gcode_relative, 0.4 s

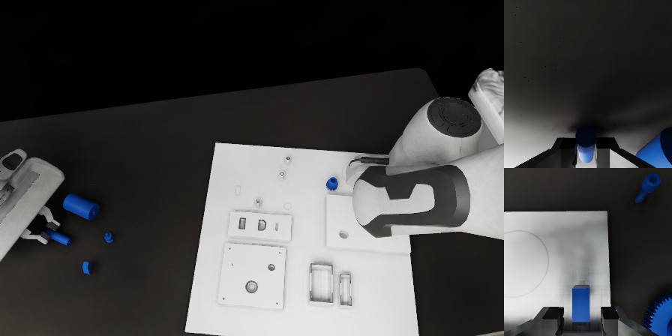R 504 -334 32, 17 -5 -98, -27 -96 0, 27. L 542 318 18, -40 -58 -71, 82 -57 1, 13. Camera 143 7 765, 53 -9 -85, -18 -98 0

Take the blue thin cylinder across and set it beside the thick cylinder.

T1 G91 G1 X-0.2 Y0.1 Z0.4 A0.0 B0.0 C0.0 S0.0
T2 G91 G1 X-0.6 Y0.1 Z0.7 A0.0 B0.0 C0.0 S31.8
